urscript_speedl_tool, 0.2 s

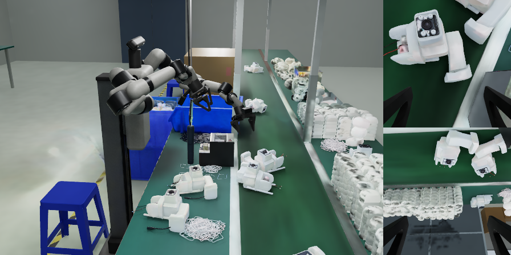R 80 471 1578, 58 81 -6, 14 -2 99, 89. L 289 678 1810, 27 83 -49, -94 13 -31, 77. Camera 870, 0 34 94, 100 0 0

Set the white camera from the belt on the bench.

speedl(in_tool([0.000, 0.000, 0.000, 0.00, 0.00, 0.00]), a=5) # right
rq_move(2) # right
speedl(in_tool([0.052, -0.070, 0.109, 0.15, 0.33, -0.19]), a=5) # left
rq_move(35) # left
